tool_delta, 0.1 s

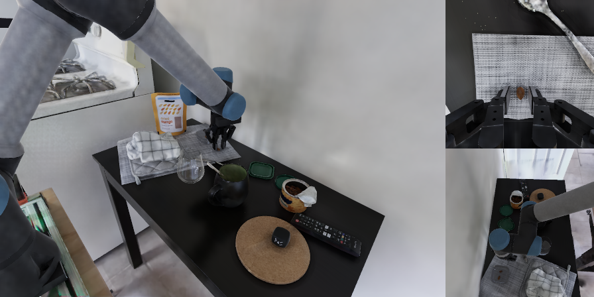R 8 489 780, 0 100 0, -90 0 -44, 26. Camera 515, 3 54 84, 100 -5 0

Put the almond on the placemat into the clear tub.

R499501504500500499493
